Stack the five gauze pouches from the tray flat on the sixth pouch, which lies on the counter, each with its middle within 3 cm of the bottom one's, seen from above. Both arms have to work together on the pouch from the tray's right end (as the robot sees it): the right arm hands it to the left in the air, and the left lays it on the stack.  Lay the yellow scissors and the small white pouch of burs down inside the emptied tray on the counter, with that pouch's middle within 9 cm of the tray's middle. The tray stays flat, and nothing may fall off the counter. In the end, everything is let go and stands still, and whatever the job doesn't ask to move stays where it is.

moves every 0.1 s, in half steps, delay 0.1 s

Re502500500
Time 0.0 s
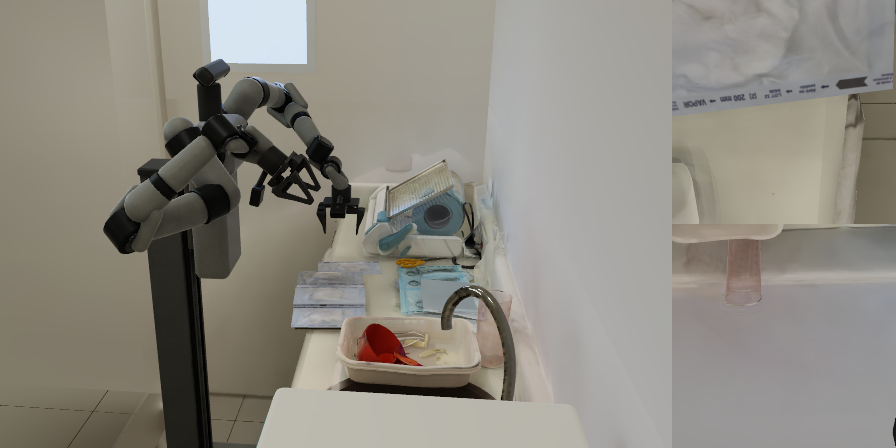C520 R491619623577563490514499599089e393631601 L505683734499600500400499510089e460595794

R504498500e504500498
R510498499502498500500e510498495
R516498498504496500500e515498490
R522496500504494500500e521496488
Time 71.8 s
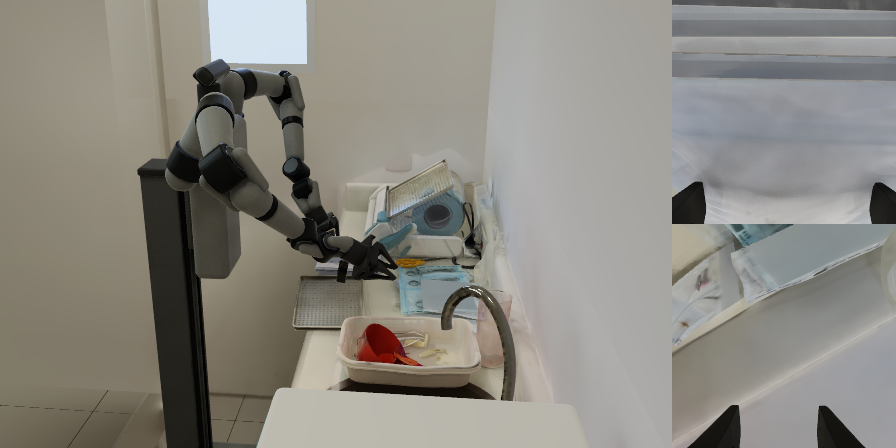C520 R539676645585551513519449584030e445597598 L503692722549587493513500599065e461585787

R506516481524530502500 L498478498500502500515e481494512
R509514485526530499500 L498454498500502500505e463478516
R509512489524526500500e502538496 L522450498503498506491
R505512493520522500500 L550456499505496510491
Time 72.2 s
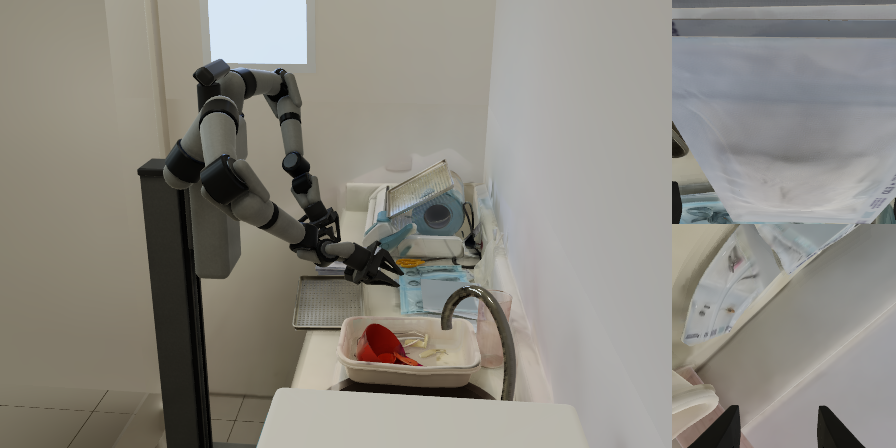C520 R542678640587550501536436568030e446603597 L503688721547588493514501599079e459584788

R501514492516518500500 L562460496505498506491
R503518486516520500500 L556484492507500511491
R507514491518520500500 L561498490508500515495
R509512493518518500500 L571500487507498513491
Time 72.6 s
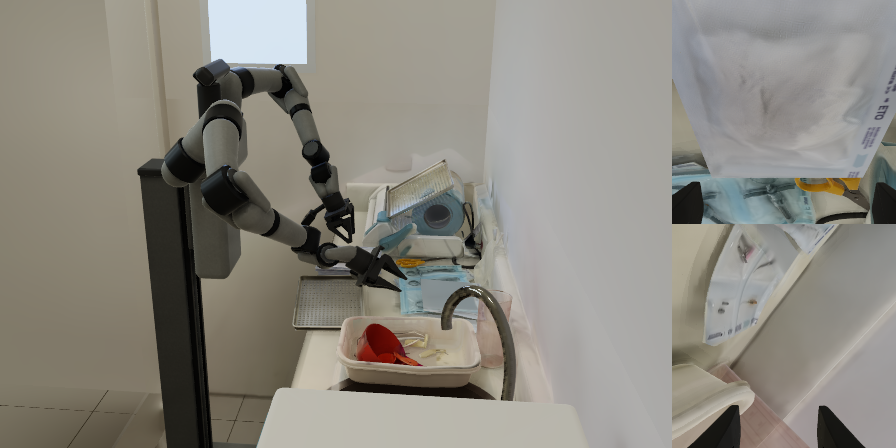C520 R543680636587550494545428553030e446608597 L516682721541591498512497599064e462581785

R504510502510510499500 L535504488505500510491
R508522495510510499500 L531508489505500512491
R515536486514514499500 L545508491506500516491
R520548476514518501500 L573500489505498514491
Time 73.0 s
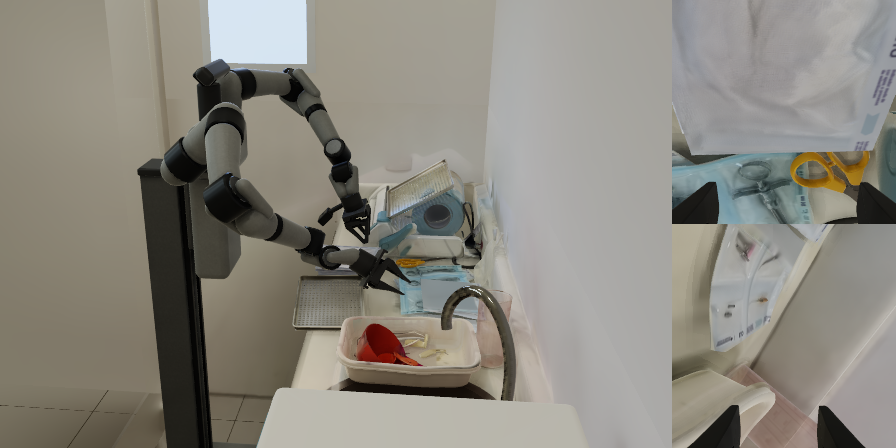C520 R546682635586550490549423542030e447612598 L526682720534594503511493599051e470583780

R507536487508512501500 L539500486503500508491
R506532497 L533504485503500510491
R512536495 L545510487506500516491
R515546488 L569504487508498515491
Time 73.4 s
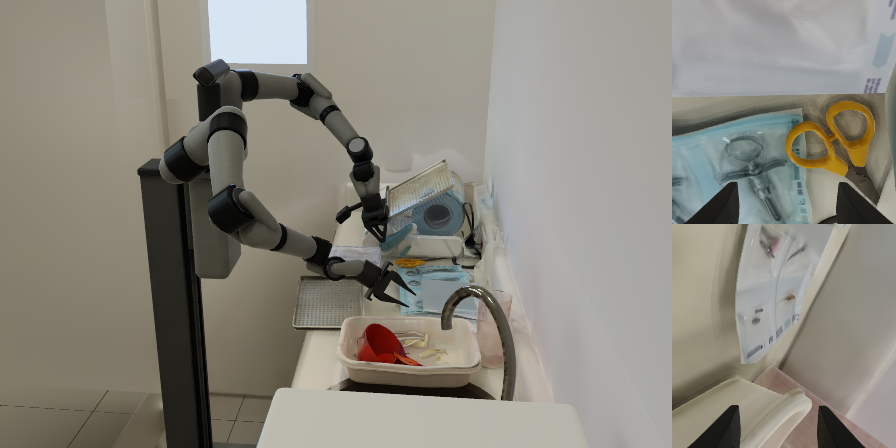C520 R548688631586550486551421534030e448619599 L538682719528596507510490599035e477586774

R506534495 L536500482503500510491
R500516504 L525520485501502508491
R501502506 L524542496503500510492
R501500506 L530546497503498508495
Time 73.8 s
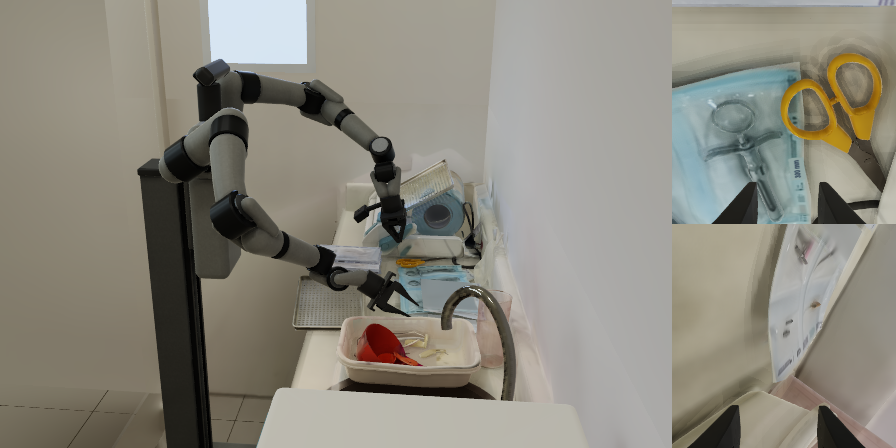C520 R550693629585551486552422534030e449622600 L548684718522597511509487599021e484591766

R501502506 L525528487501502506500
R500502504 L513516487
R501502506 L503518492
L499522494
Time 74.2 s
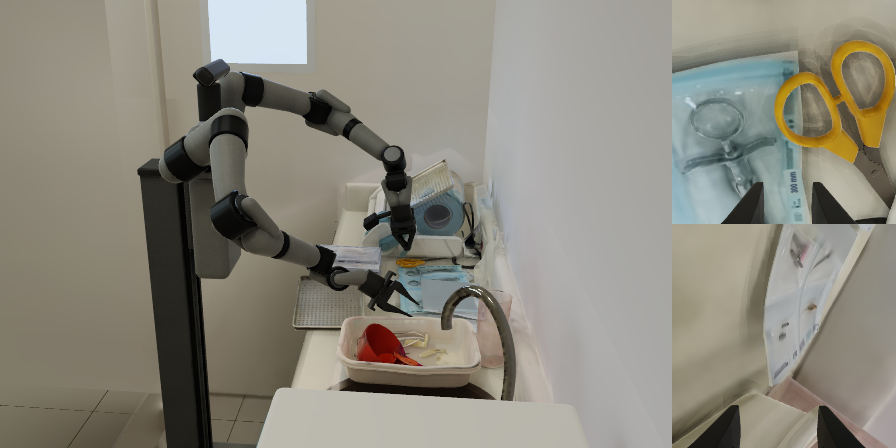C520 R550693630585550486552421534030e449622600 L553689718519597513508485599018e488597760

L500522496
L500518498
L502514496
L502512496
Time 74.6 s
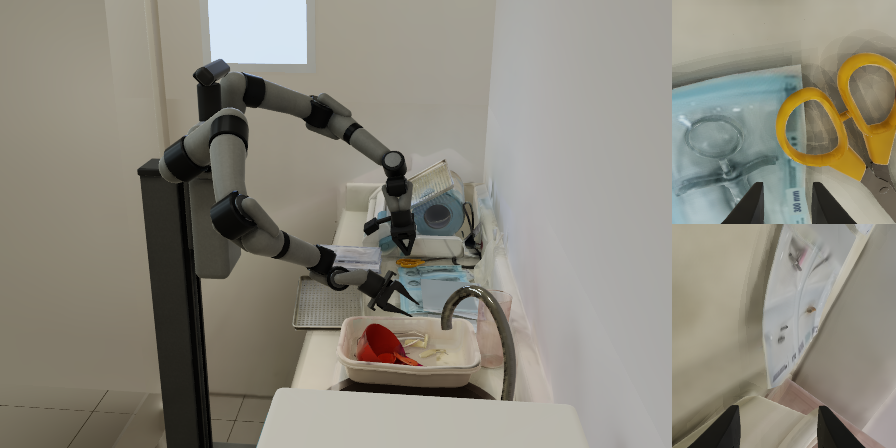C520 R550693630585550487552421534030e449622600 L553693718519597513509485599018e489599760

L499512494
L499512494
L500512496
L500506496
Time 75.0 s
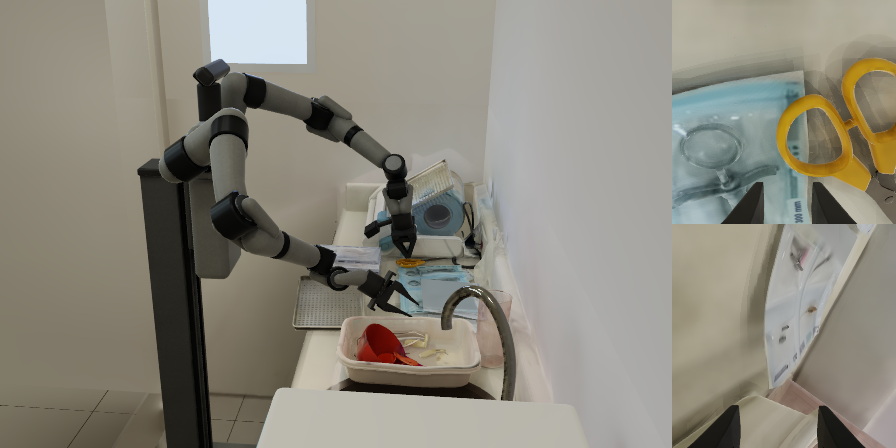C520 R550693630585550487552421534030e450622600 L554695719519597513509485599018e489600759

L499502494
L499500494
L499500494
L499500494
L500500496
hold
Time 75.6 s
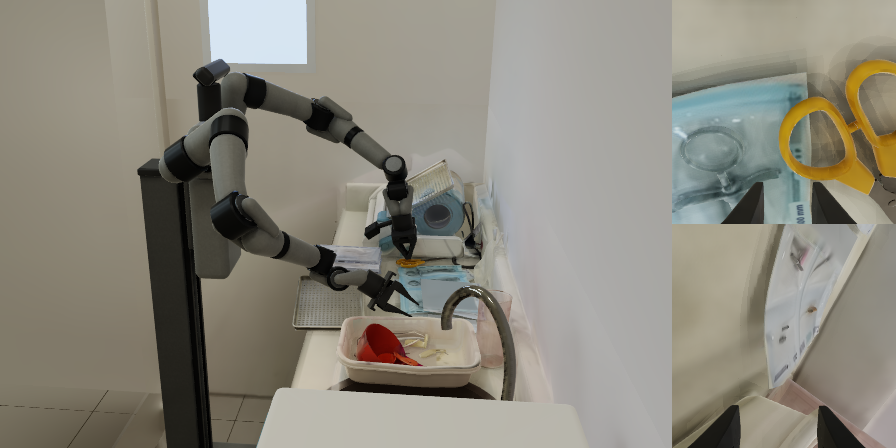C520 R550693630585550487552421534030e450622600 L554695718519597512509486599018e489601759

hold
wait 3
R508504497
R516508496
R529512493500502500500
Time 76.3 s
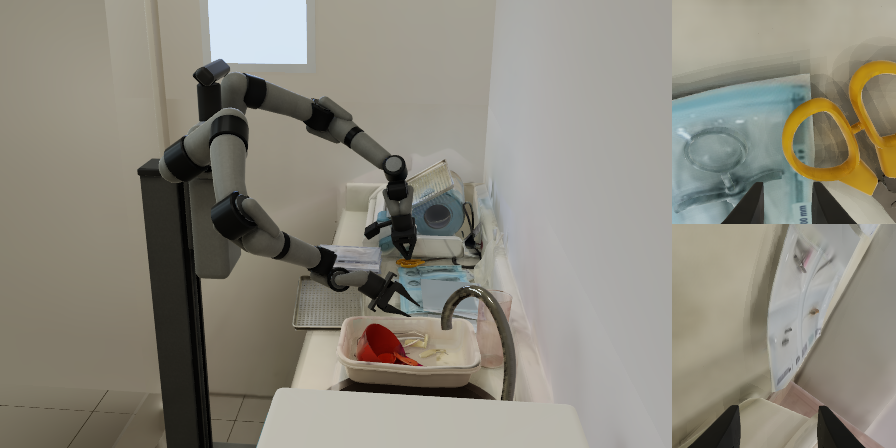C520 R551694630585551487552422534030e450623601 L554696718518598512509486599018e489601759

R538516494502504500500
R536518496
R530518501
R526518499
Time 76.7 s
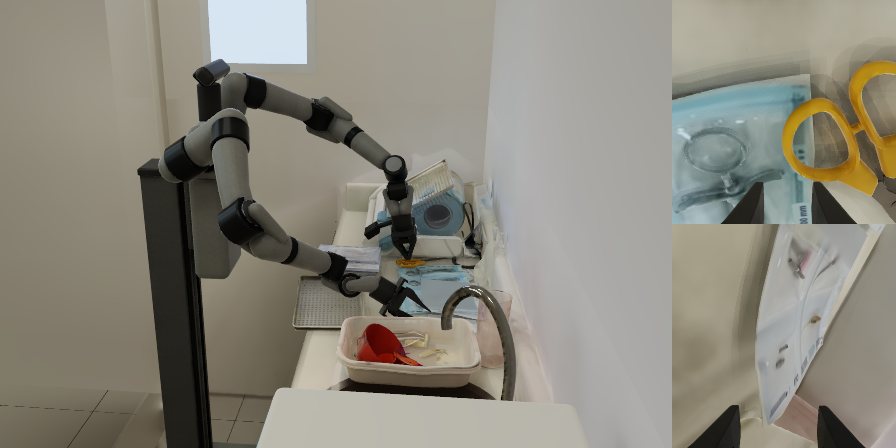C520 R557697628585550485552421533030e453627603 L554696718518598512509486599018e489601759

R526512497
R520510498
R516506500
R510502501498500498495
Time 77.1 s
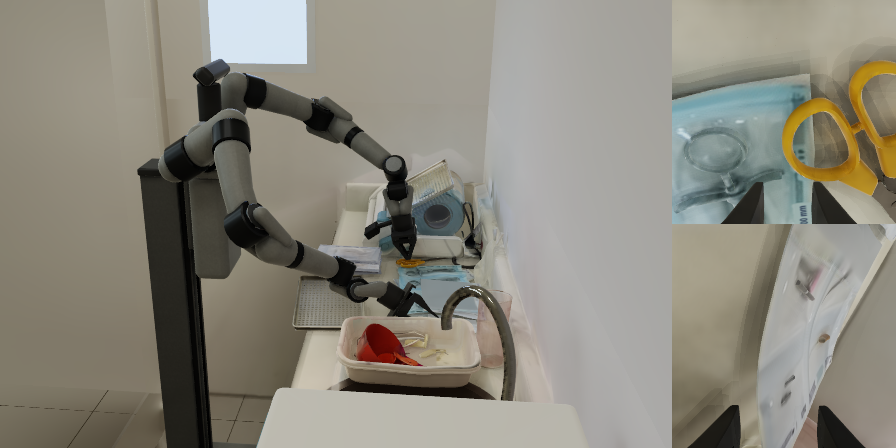C520 R562701628585551485553421532030e455629606 L554696718518598512509486599018e489601759

R506498499498500498495
R508498499498500498490
R510500495498500498490
R508500497500500498490
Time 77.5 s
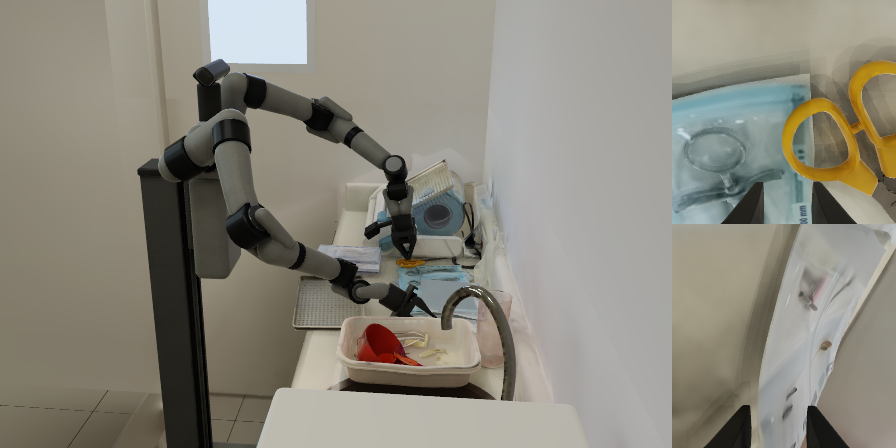C520 R563701628585551485553422533019e456630607 L554696718518598512509486599018e489601759

R506500501500500500493
R504498500500500500494
R504496500500498500495
R502498498498500500495
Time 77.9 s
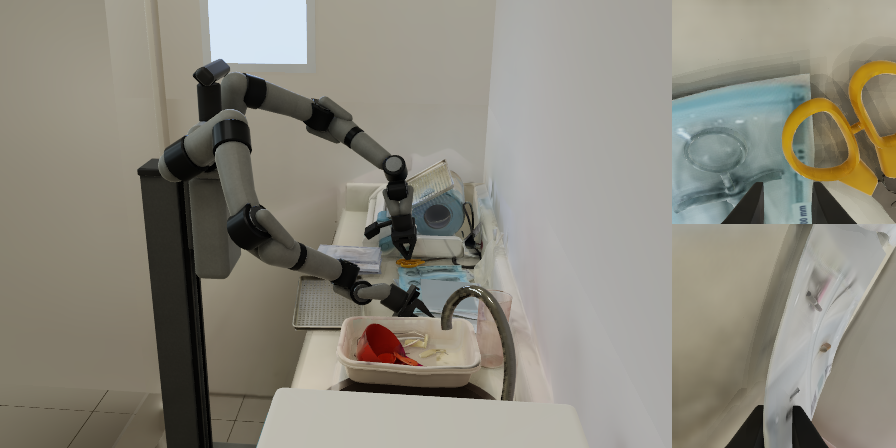C520 R564701628585550485552421532010e457631607 L554696718518598512509486599018e489601759

R500500496498500500495
R491498495498502500505
R482498498
R462478502
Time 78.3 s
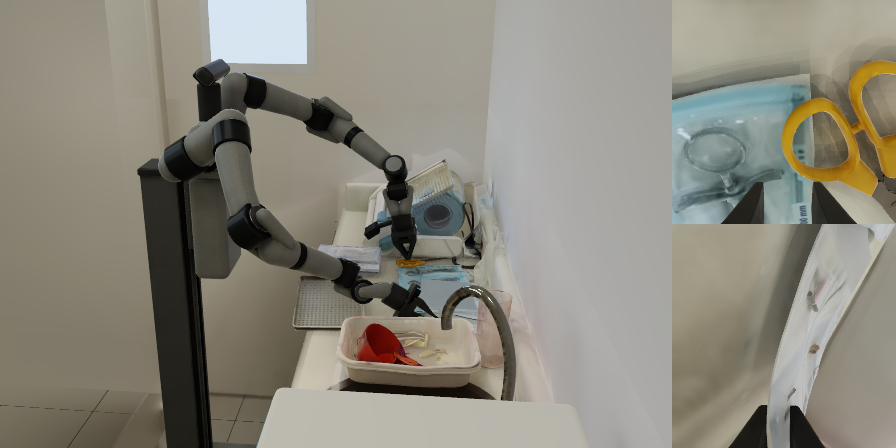C520 R564700628586549485551420533008e456630607 L554696718518598512509486599018e489601759

R448460503
R446440499
R449428493500500500505
R473448493
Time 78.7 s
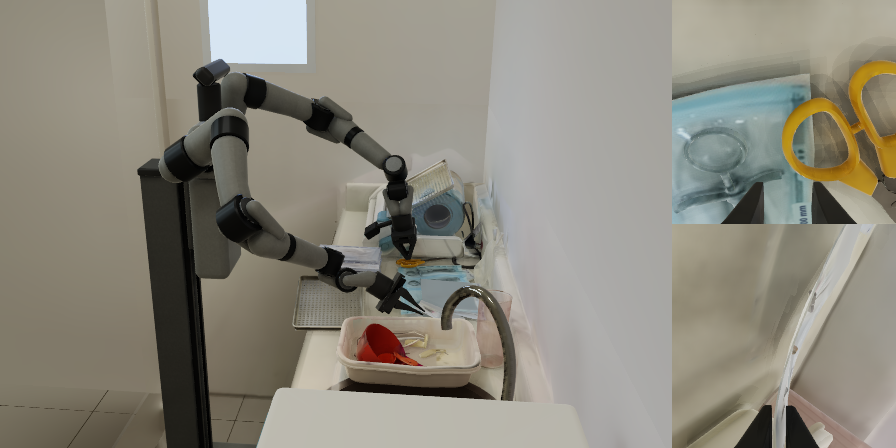C520 R553693630585551486552421533005e452624602 L554696718518598512509486599018e489601759

R493476491
R499496494
hold
hold
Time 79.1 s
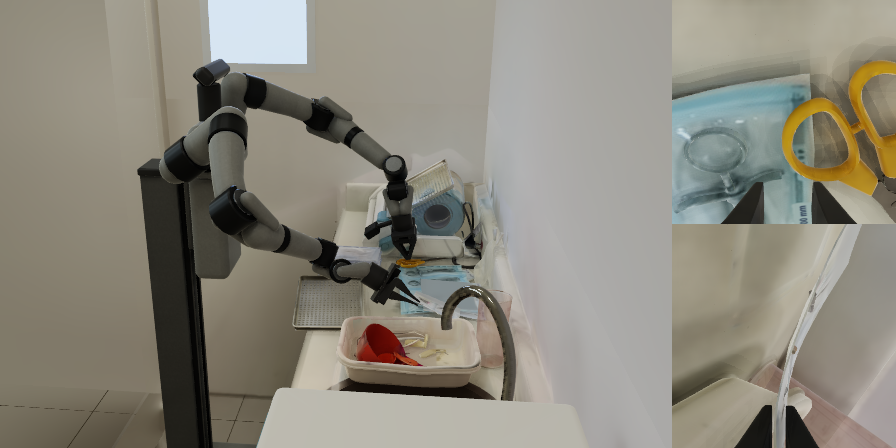C520 R551688629585550486552421533005e449619599 L554696718518598512509486599018e489601759

R479498506498496498500
R457496510498492498500
R437494514496488496500
R435490511495488494500
R429494511496488496500
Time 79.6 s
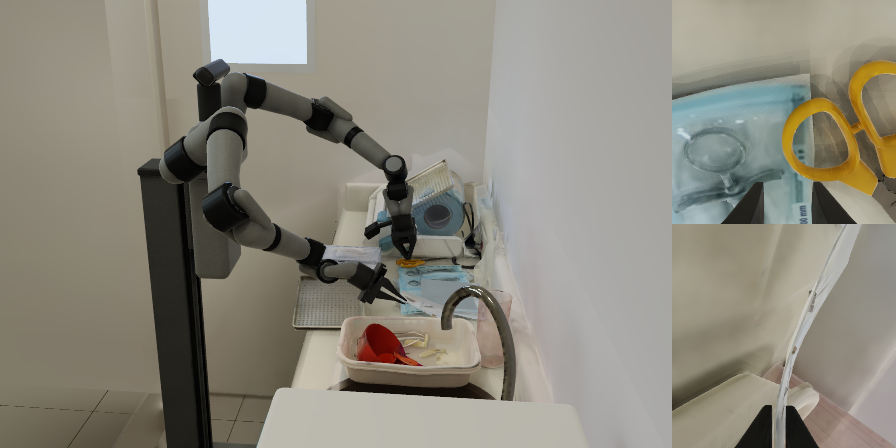C520 R542688632586549490549421537005e445616597 L554696718518598512509486599018e489601759

R458494504498494496500
R458492506498494496500
R447488511495490494500
R427494515496486496500
